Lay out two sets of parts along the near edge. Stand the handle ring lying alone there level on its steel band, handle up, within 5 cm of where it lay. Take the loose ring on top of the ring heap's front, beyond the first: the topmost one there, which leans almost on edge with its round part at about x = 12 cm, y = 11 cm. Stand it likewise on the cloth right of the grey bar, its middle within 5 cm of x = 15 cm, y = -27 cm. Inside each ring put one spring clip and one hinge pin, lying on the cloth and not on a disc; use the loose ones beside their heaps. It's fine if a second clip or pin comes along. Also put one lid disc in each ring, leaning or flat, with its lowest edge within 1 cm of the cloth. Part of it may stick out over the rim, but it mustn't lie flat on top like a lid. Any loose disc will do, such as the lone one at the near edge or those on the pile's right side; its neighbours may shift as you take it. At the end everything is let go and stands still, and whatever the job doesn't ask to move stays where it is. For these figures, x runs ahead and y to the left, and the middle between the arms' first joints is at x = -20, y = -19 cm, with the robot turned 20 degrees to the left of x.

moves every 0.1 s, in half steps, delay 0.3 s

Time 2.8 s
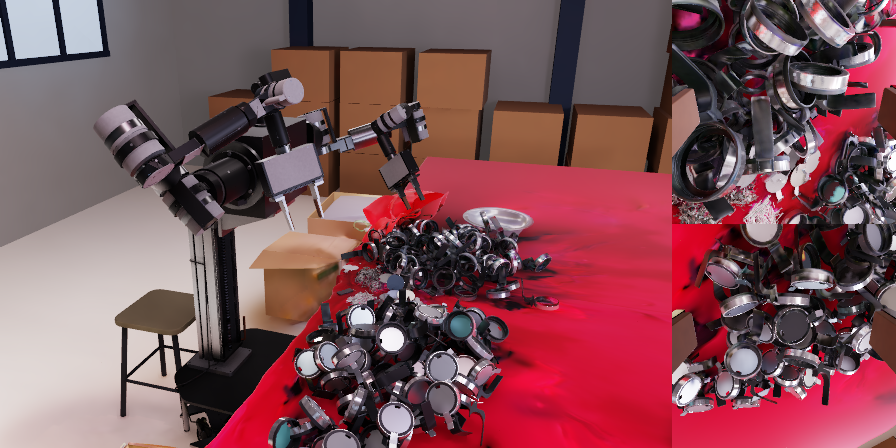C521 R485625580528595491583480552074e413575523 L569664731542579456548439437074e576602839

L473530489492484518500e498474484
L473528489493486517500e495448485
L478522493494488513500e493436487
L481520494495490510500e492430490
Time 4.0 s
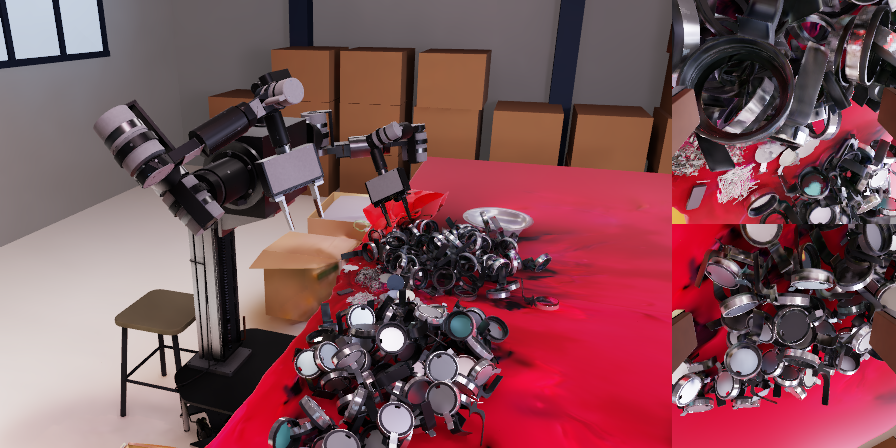C521 R485625580528595491583480552074e413575523 L556678726531583454577450461074e579620830

L502508493499502498483
L504514488501502497483
L506516487503500497475
L505518485504502494480
L504518486502502495476e502528476
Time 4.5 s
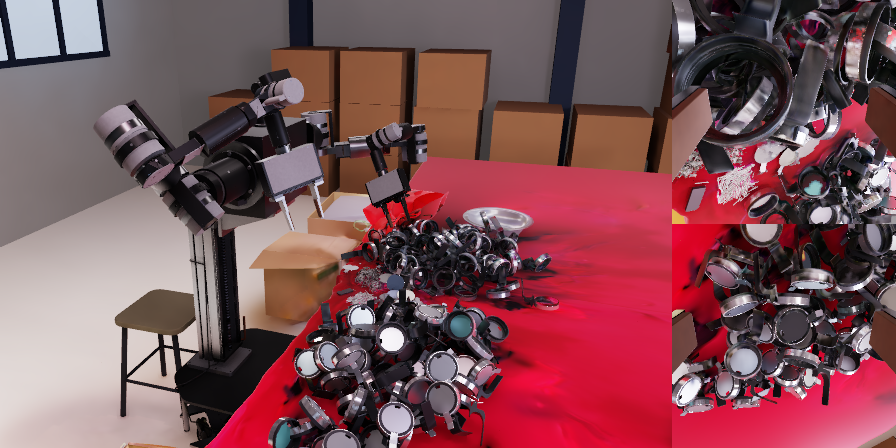C521 R485625580528595491583480552074e413575523 L557679725531583454576449460062e580621829

L504518486503502497480e501536480
L504520488502502499492
L507518489
L507518491
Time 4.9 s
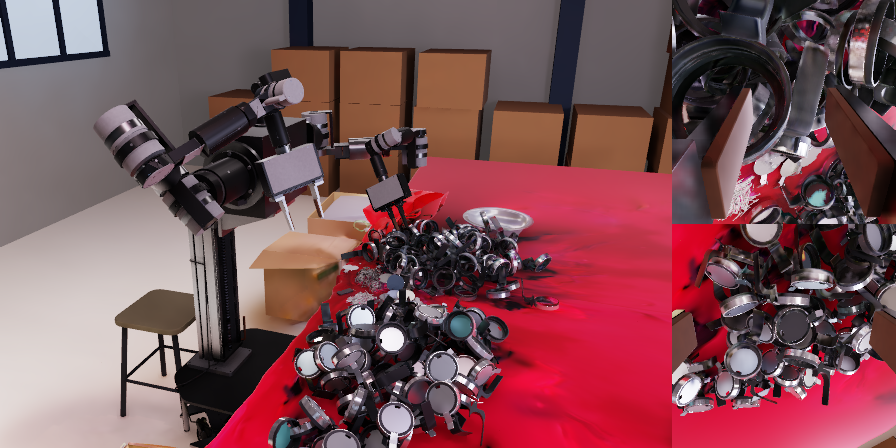C521 R485625580528595491583480552074e413575523 L558683722534583456574447458027e580624824

L507518491
L506514494e497526492
L502510495e497528492
L499506496500500500477
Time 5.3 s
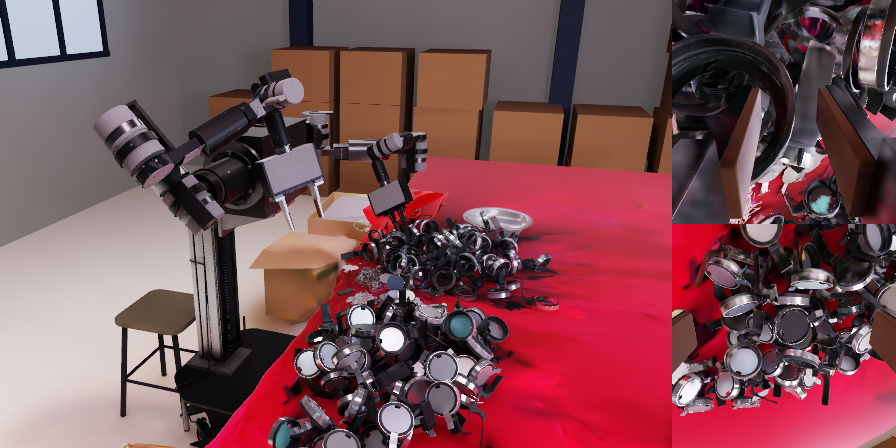C521 R485625580528595491583480552074e413575523 L560686719534583456573447457023e580628823

L500500500500500500477
hold
hold
hold
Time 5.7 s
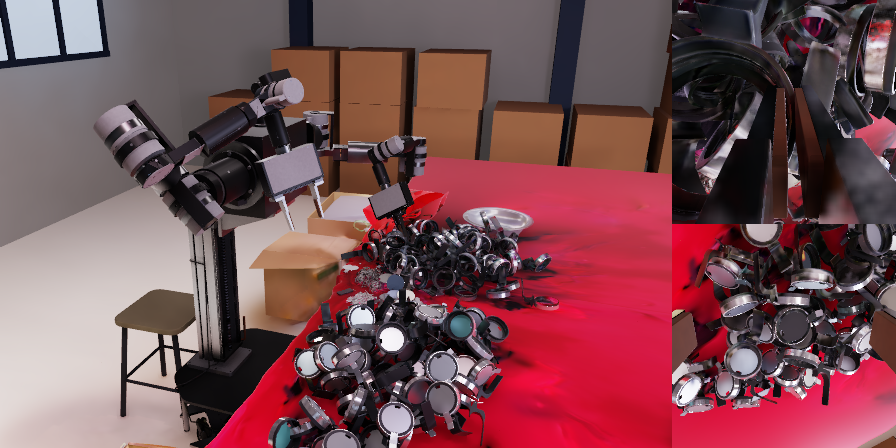C521 R485625580528595491583480552074e413575523 L560688718534583456573447457004e580631822

L498492501
L496482501
L494478502
L492476503
L494476502e499504492
L492478503e499508492
